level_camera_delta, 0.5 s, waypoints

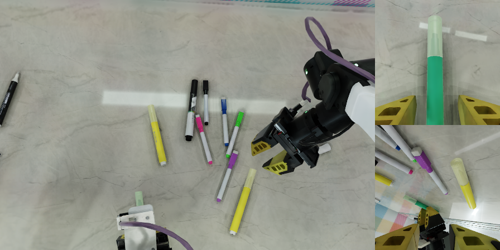R 144 660 181, -60 76 -25, 66 30 -69, 26. L -82 738 46, -11 80 59, 98 1 17, 37. Camera 755, 0 94 35, 100 0 0

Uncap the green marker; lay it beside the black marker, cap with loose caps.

R500500500500500500501 L497506499500500499501
